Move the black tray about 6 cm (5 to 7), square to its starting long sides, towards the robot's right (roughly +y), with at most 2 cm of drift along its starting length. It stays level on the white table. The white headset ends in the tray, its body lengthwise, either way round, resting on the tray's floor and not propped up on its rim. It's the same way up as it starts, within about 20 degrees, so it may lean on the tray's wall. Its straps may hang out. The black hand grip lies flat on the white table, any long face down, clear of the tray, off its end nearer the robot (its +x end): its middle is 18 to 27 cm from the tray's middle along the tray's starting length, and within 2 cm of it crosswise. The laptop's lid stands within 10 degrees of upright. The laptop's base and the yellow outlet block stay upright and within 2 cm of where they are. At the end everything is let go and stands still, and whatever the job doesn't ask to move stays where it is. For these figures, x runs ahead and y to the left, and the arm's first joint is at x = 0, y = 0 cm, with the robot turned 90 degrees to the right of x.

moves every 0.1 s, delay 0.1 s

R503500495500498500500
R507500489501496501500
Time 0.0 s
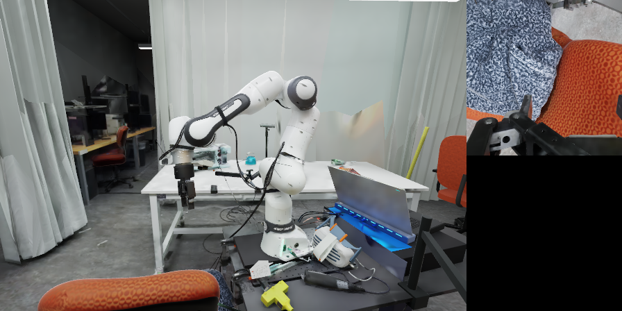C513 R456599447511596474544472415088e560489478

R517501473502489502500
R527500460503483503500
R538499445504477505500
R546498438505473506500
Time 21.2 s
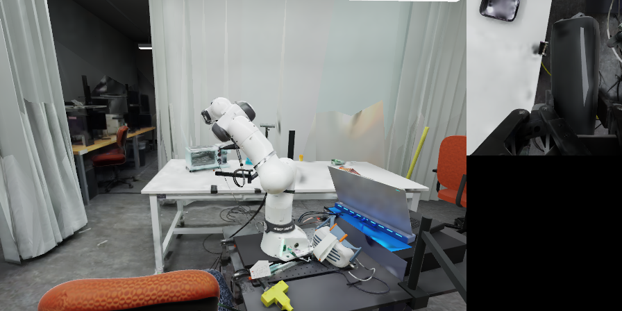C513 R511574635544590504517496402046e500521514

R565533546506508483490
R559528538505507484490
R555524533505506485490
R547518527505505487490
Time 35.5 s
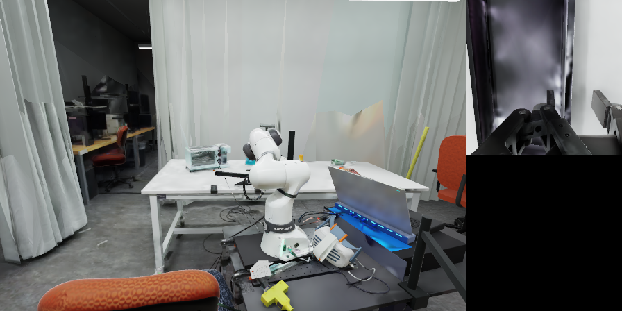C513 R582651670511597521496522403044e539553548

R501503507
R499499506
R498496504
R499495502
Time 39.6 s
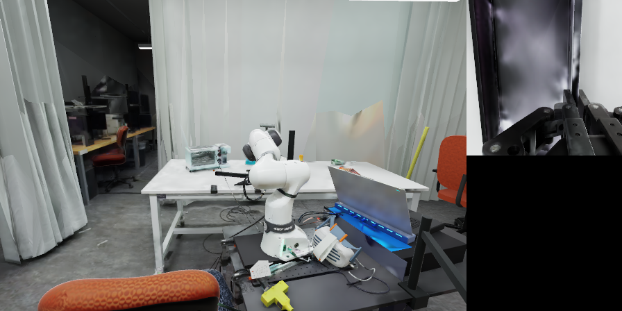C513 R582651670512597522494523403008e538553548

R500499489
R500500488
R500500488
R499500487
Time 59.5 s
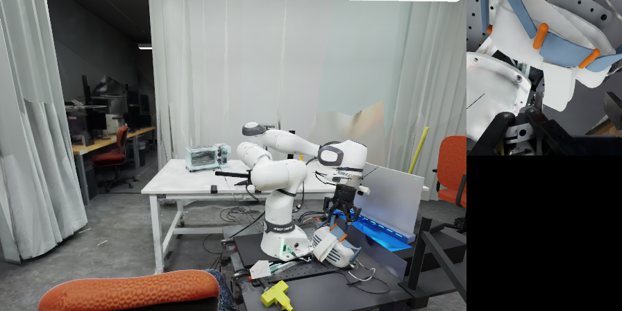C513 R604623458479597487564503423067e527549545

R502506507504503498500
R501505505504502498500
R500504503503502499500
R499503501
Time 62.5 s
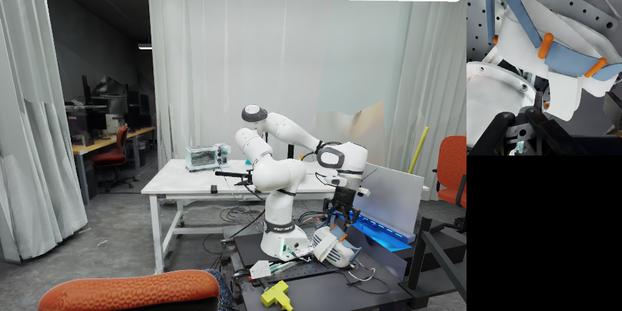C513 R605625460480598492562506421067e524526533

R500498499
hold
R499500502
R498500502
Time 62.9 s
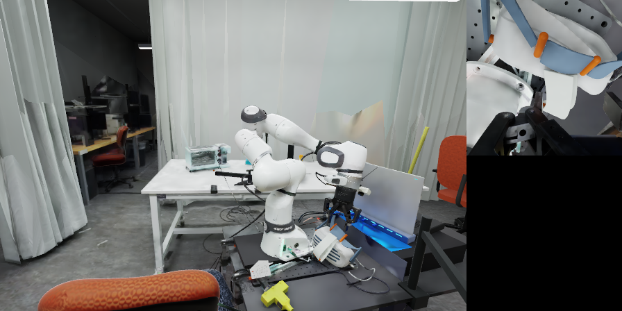C513 R605625459481598490562504421067e524527534

R499501502
hold
hold
hold
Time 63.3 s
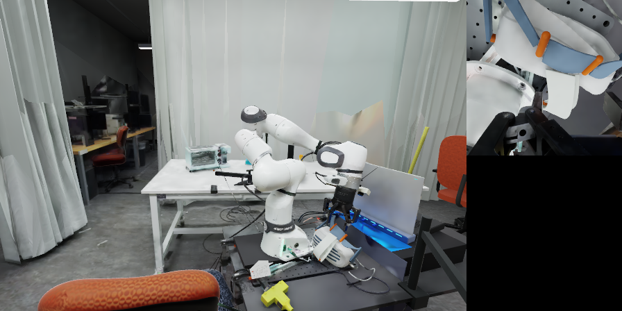C513 R605625460481598491561505421067e524527534

R498502499501499501500
R495503497501499502500
R487507493502499505500
R479511488503499507500
R473515485504499509500e525492501
R468518483505499510500e530489500
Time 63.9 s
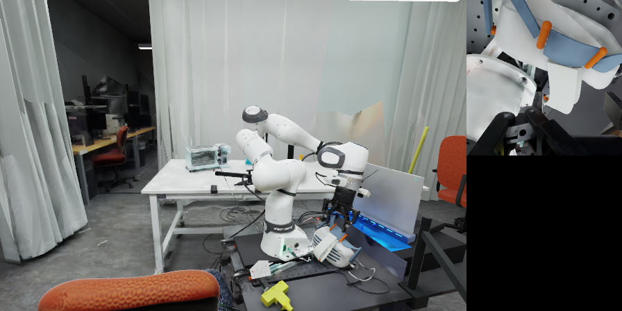C513 R602625458477597492561508421067e527527535

R470521485505499510500
R473522487504499509500
R480525493504498507500
R487527496503498504500
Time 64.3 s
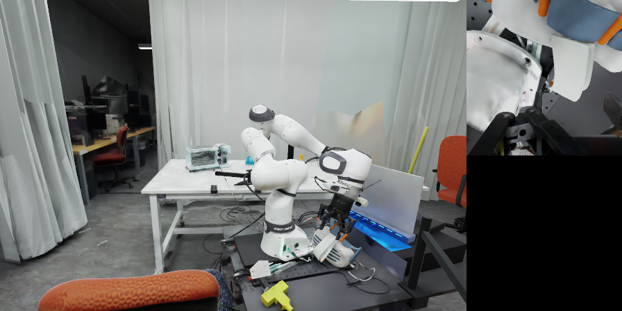C513 R593630453467594495559517421067e536526536

R493529498502498502500e523484492
R497530500e522487492
R499529501
R501526501502499498500
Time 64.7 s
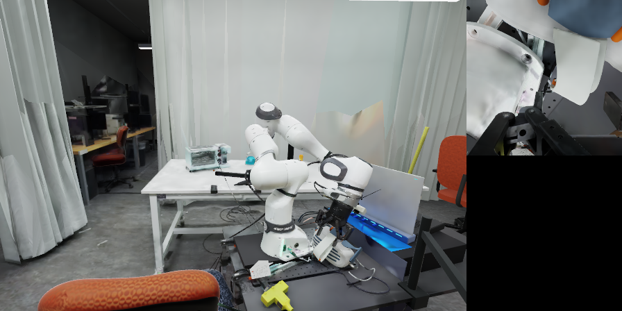C513 R591636452463593495559519421067e541523535

R502523502502499497500
R503520503502499497500
R503516503502499497500e511495496
R503513502502500497500e509498498
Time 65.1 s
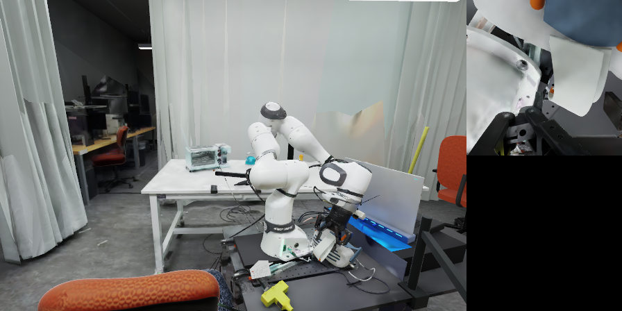C513 R591641452463593495559520422067e546523535

R503510501502500497500
R503508500501499497500
R503506500501499497500
R503506500
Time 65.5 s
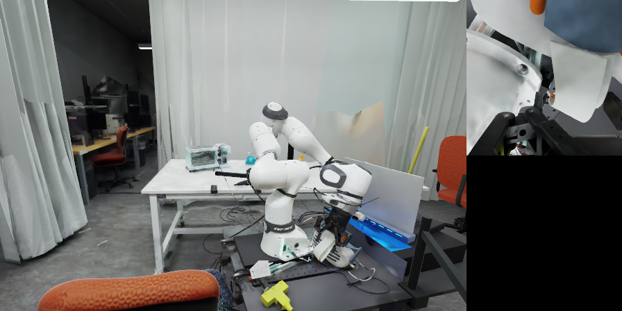C513 R591642452463593496559520422067e547523535

R503506500
R501505499
R499504499
R498503500
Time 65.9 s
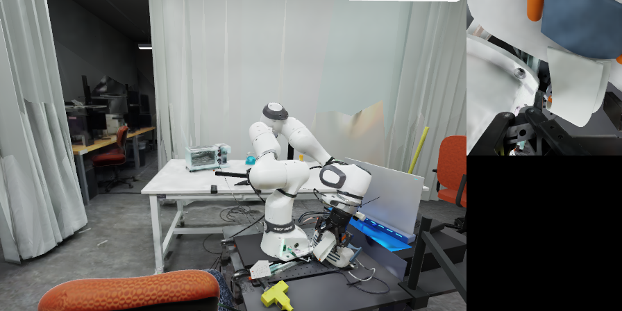C513 R592643452465594496560519422067e547523535

R497502500
R498501500
hold
hold
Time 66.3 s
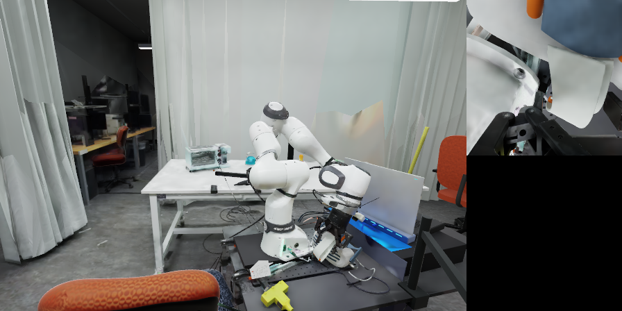C513 R591644452465594496560519422067e548522535

hold
hold
hold
R500499500500500500460
R500499500500500500460
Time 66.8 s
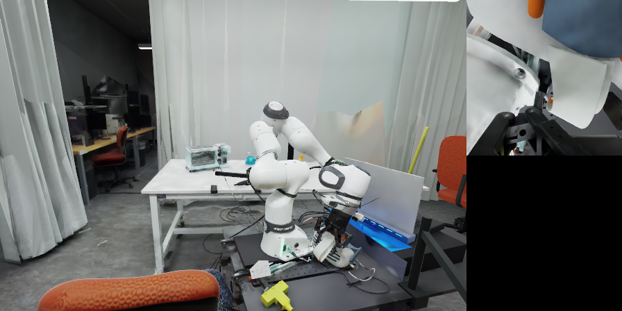C513 R591644452465594496560519422065e548522534

R500499500500500500460
R500499500500500500460
R500499500500500500460
R500499500500500500460
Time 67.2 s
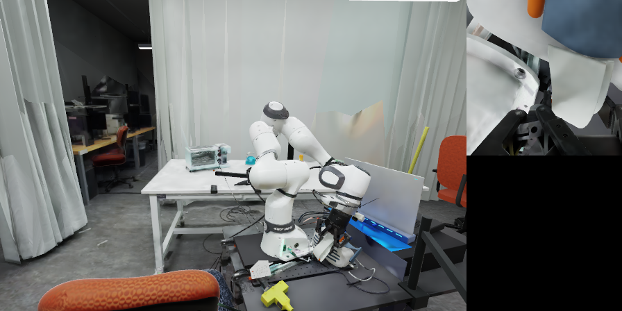C513 R591644452465594496560519422051e548522534

R500499500500500500460
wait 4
R501498499500499500490
R503496497500498500490
R506497494500495500490
R508497490499492500490
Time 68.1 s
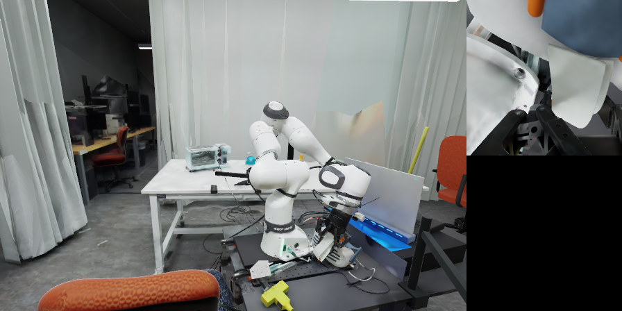C513 R591643452466594497561520423050e548522534

R512497486499489501490e513508505
R515497482498487501490e518508505
R518498479498485501490
R519498477497484502490
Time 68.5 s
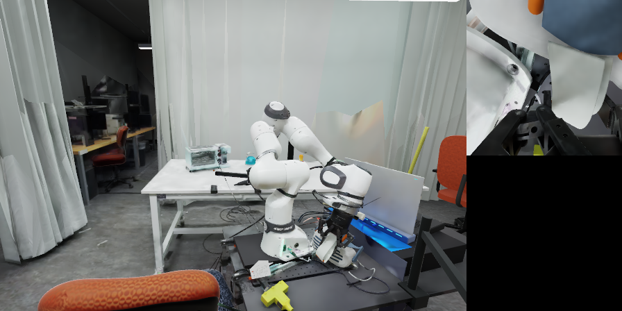C513 R594643450467594495568520430050e550522534

R519498477497484502490
R519498478496484502490
R518499480497485502490e519510504
R516499483497486503490e518510504
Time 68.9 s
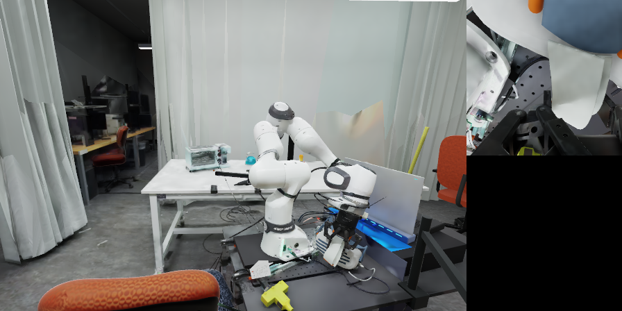C513 R600643444470595490579519442050e555523534

R513499485497489503490
R510499486496492502490
R507499488496494502490
R505499490496496502490
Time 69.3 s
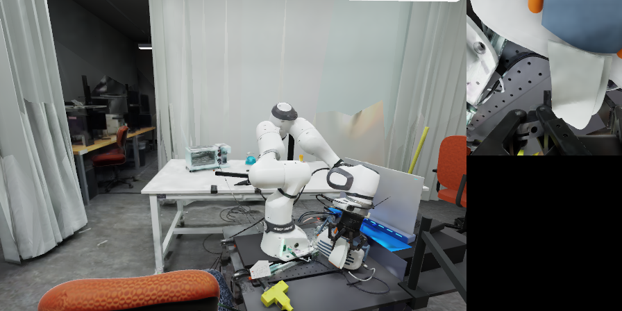C513 R602643443470595488583520449050e558523534

R503499491496497502517
R503499492495498502517
R503499492495498502517
R502499493496499503510
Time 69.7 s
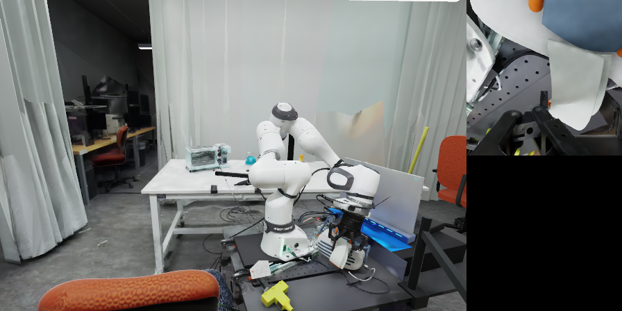C513 R603643442471595487584519450061e559523534

R500499495497499503500
R500500496498500502500
hold
hold
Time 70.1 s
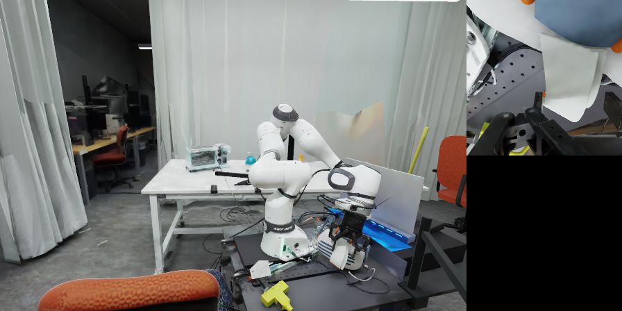C513 R603643440470594484585519451067e560525535

R499500502
R499500502
R499500502
R499500502
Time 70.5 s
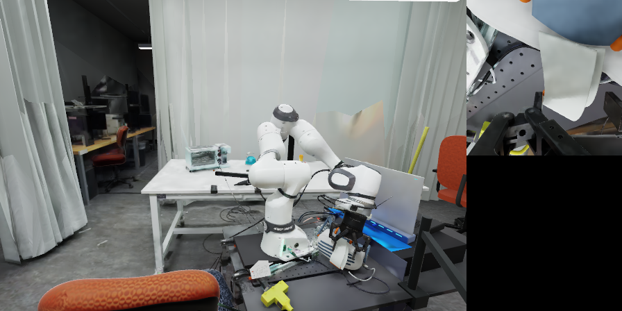C513 R603643440469594483585519450067e560525535

R499497503
R499494503
R499485503
R500477503e481507508
R501471503e477509509
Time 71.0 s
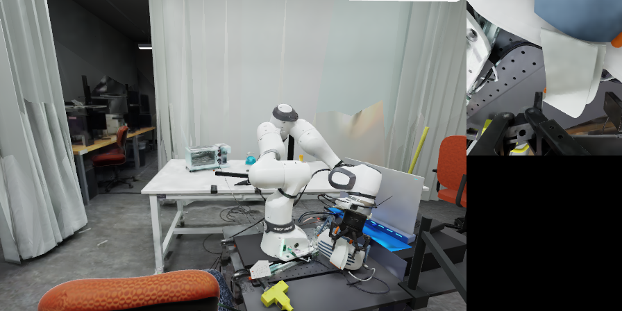C513 R603640440468593484584520450067e558525536

R501468503502500498500
R502469503505500495500
R502471503509501492500
R502475503515501488500
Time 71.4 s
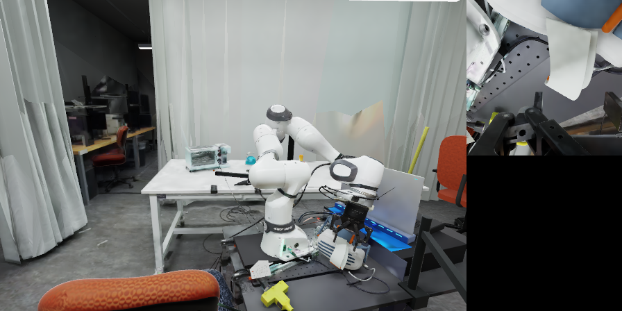C513 R604632440470594486584519449067e554525536

R501479503520501486500
R501482504524502483500e509475481
R502485506526502482500e516469474
R506487507528503480500
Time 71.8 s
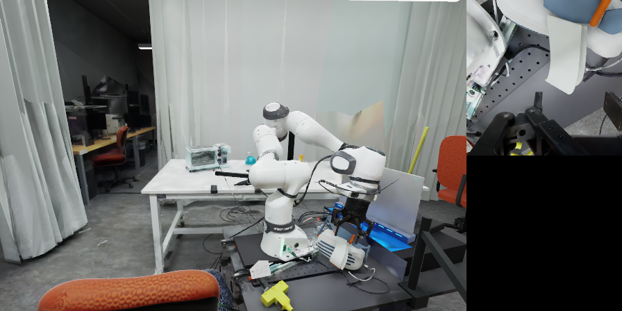C513 R604624439483598505584517449067e555521533

R510487509528503479500
R513488510528503478500
R515488510528503478500
R516489510525502480500
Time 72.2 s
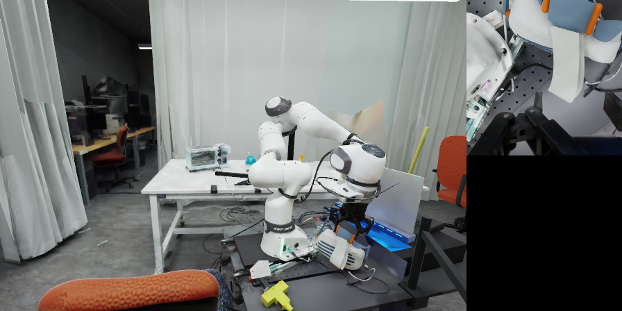C513 R603620439497597525585516449067e560514526

R518489509522501482500e513465454
R518490508517501485500e510474463
R518491507513500488500
R517493506508499490500
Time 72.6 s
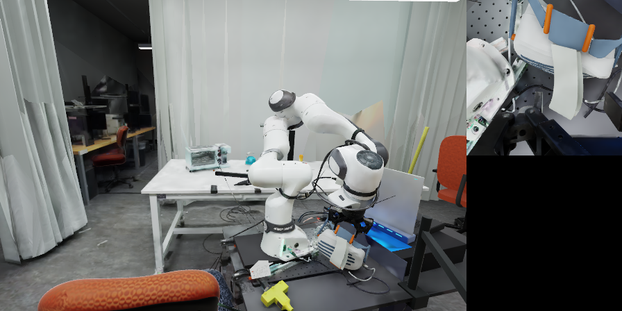C513 R604618440510590543585515449067e564505515

R515495506505499492500
R514496506504499493500
R513496505503499494500
R513496505503499494500
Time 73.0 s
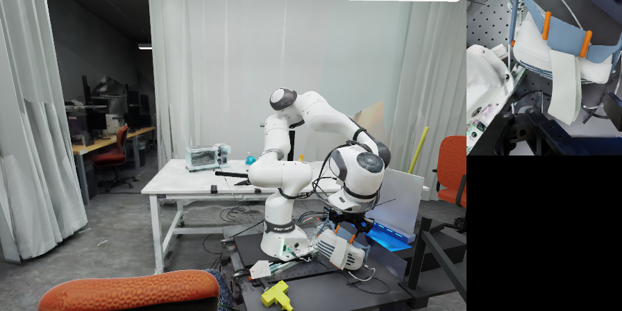C513 R605617441512589545585515449067e565504513

R510497504503499495500
R507498503502499496500
R503499501
R501500501
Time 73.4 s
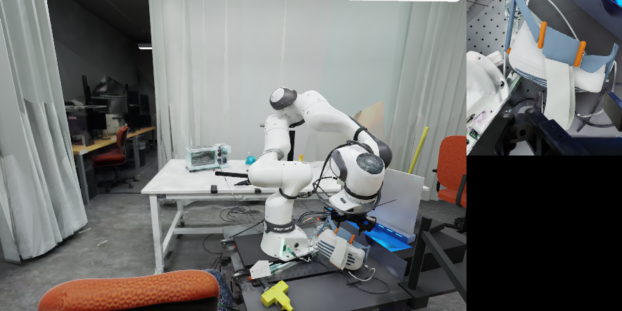C513 R607616442515587547586512450067e565503512

hold
hold
hold
hold
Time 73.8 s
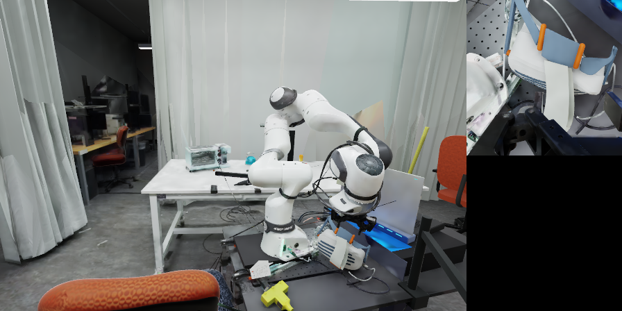C513 R608616442516586548586511451067e565502510

R499504499
R498507499
R495517498
R492527497
R488536496500501501500
R486541496
R487541497
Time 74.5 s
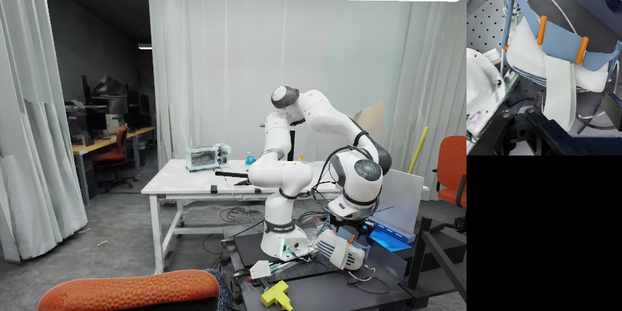C513 R606622441516586548586511451067e566500507

R490539499
R494535503
R497532506e509490469
R498529508e508493474
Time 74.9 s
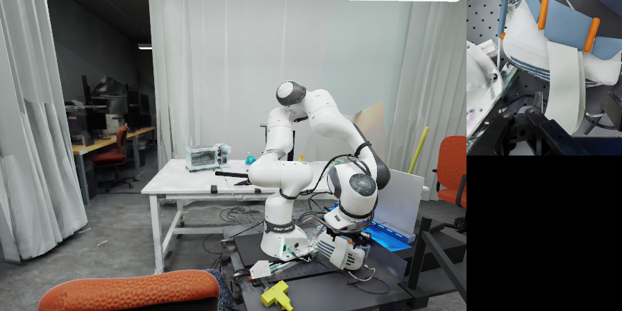C513 R605632442516586548586512450067e568497498

R498527508
R497525507
R496523506
R496520505
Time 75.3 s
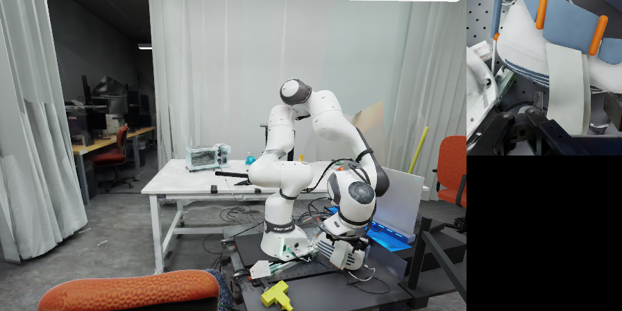C513 R606638445516586549586512450067e569495492

R495517503
R494514501
R494512500
R493510499e506501496
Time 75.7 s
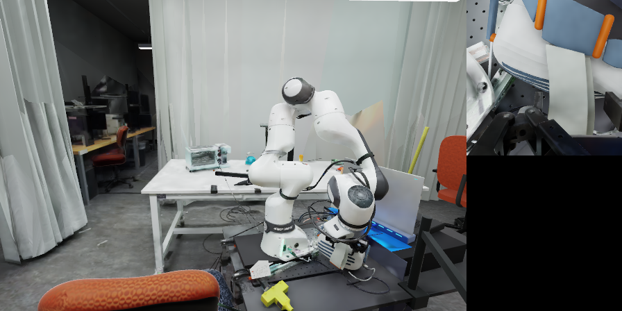C513 R607641447517585549586512451067e570493487

R493508499e506502499
R493507498
R493506497
R492506497
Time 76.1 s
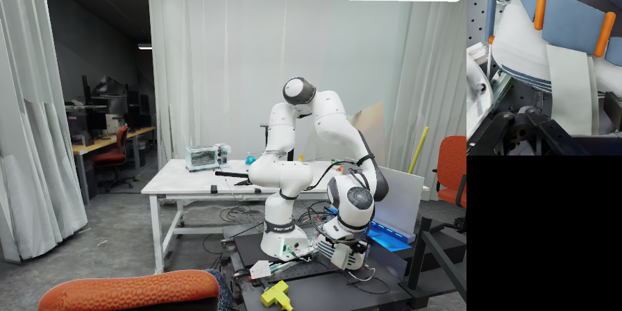C513 R607642447517585550586512450067e570493486

R493505497
R494504498
R496502499
R498501499
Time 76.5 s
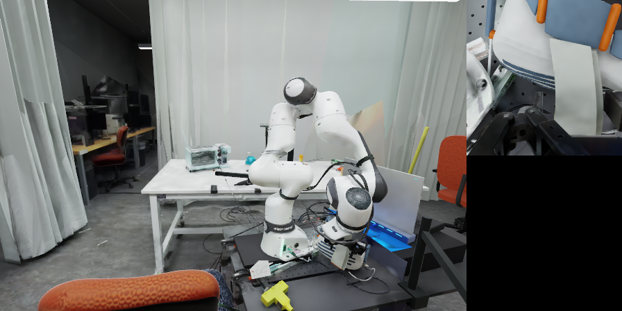C513 R605643446516586548586512450067e571494486

hold
hold
hold
R500499500500500500460
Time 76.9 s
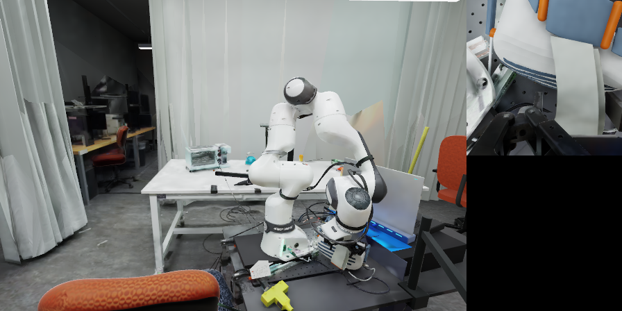C513 R605643446516586548586512450067e571494486

R500499500500500500460
R500499500500500500460
R500499500500500500460
R500499500500500500460
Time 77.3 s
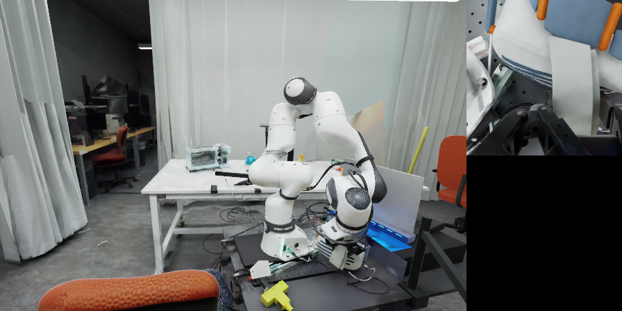C513 R605643446516586548586512450049e571494486

R500499500500500500460
R500499500500500500460
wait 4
R500498501
R500496501
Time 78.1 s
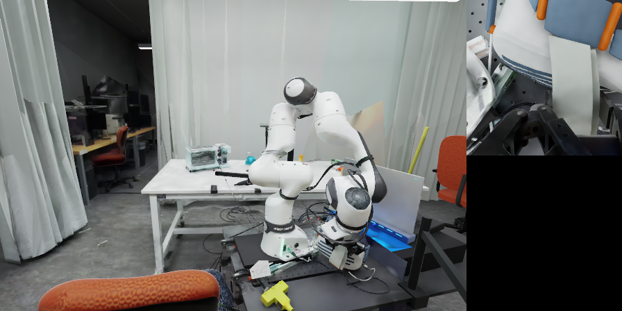C513 R605643446516586548586512450049e571494487

R502492502
R503488504
R504481505
R505477505
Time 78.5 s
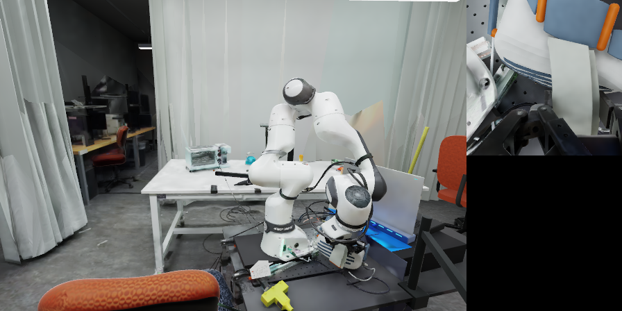C513 R605641447516586548586511451049e570495491

R505472505
R505469505
R505461506
R505455507e482529559
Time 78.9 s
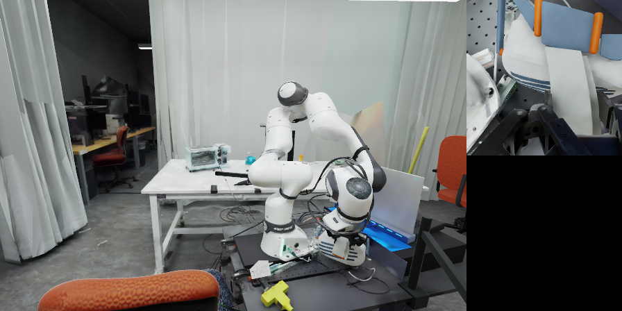C513 R607634448518586549586510451048e567499502

R507444507500501503490e479533559
R510435506499501504490
R513427508499500504490
R516423510498499504490
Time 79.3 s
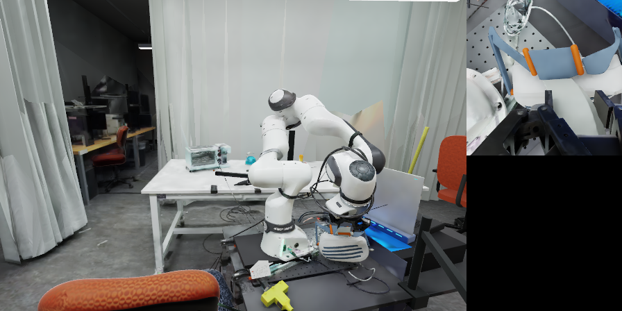C513 R611619451519585550586510451047e561506517

R516422515498498504460
R513426518498497505463
R511430524499495506472
R500500500500500500478
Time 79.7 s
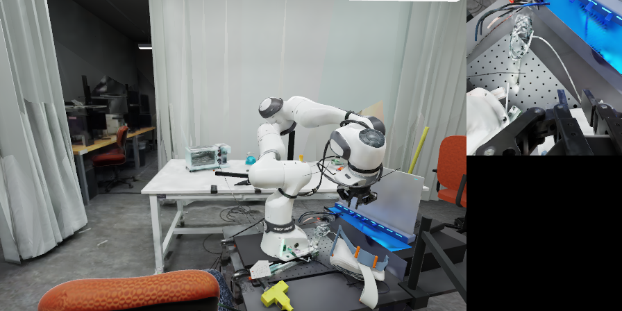C513 R618596457518585550588508454017e554514528

R500500500500500500488
R495510497
R499503498
R501500498
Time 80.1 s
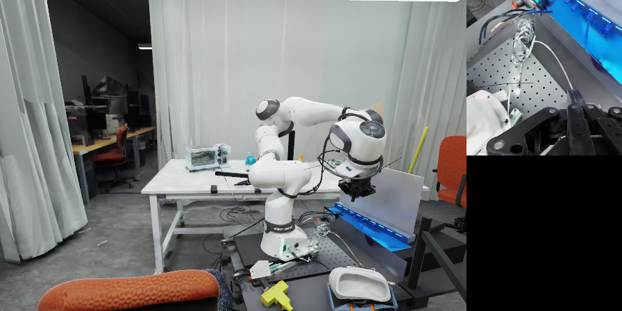C513 R618593459518585549589507455000e552516530

R501500498e505496496
R501500498e505496496
R501500498
R501500498
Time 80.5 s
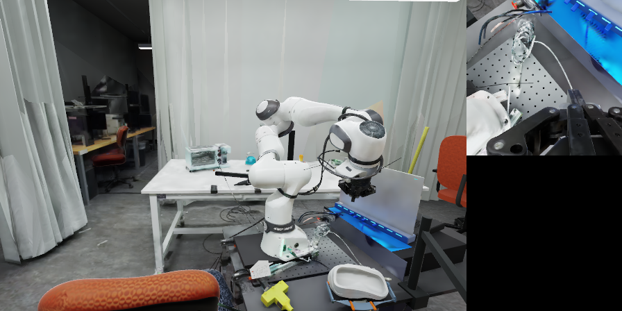C513 R618593459518585549589506455000e552516530

R501500498
hold
hold
hold
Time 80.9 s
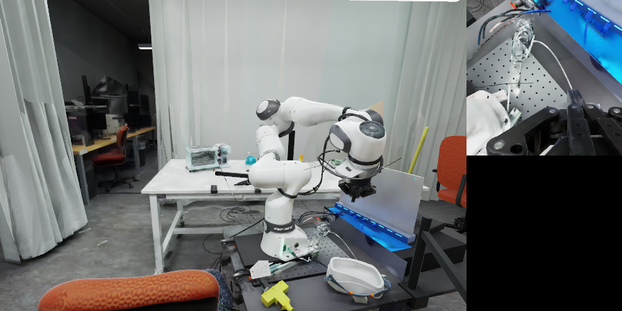C513 R618593458519585549589507455000e552516530

hold
hold
hold
hold
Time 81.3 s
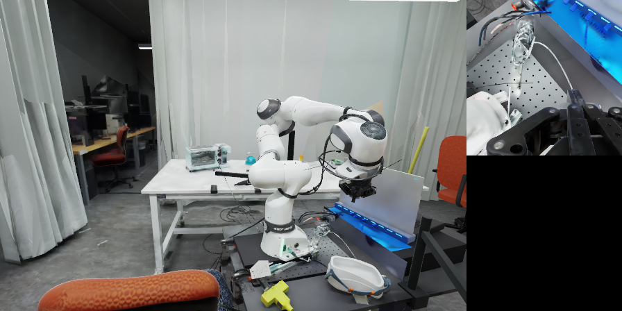C513 R618593458518585550589507455000e553515529

hold
hold
hold
hold
R498501495499498500514
